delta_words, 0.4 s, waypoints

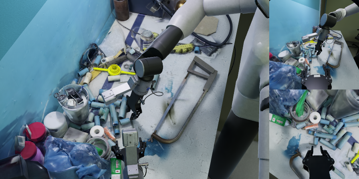R -20 1036 642, -22 97 -10, -39 0 92, 30. L -24 951 474, -10 47 88, 99 0 11, 70. Camera 1090, 0 81 59, 100 0 0

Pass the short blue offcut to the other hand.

R left 8 down 46 near 7 cw 7 close 1 L right 0 tipaway 0
